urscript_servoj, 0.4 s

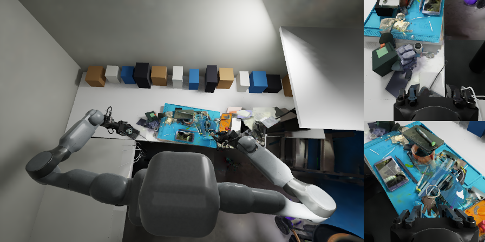R joints 24 -5 -88 123 58 -27 -16, 362 -253 140, 37 43 -82, 75 -66 -1, 35. L joints -15 -10 72 -89 -28 -7 61, 369 349 121, 0 -55 -84, -100 0 1, 58. Camera 61 -42 1257, 33 2 -94, 5 -100 0
servoj([0.4223, -0.0932, -1.5274, 2.1432, 1.0128, -0.4787, -0.2737]) # right
rq_move(155) # right
servoj([-0.2552, -0.1825, 1.2603, -1.5509, -0.4942, -0.1171, 1.0605]) # left
rq_move(90) # left

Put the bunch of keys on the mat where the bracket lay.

servoj([0.4333, 0.2710, -1.5207, 2.0601, 0.9575, -0.4548, -0.3699]) # right
rq_move(255) # right
servoj([-0.2593, -0.1995, 1.2567, -1.5922, -0.4968, -0.0636, 1.0405]) # left
rq_move(132) # left
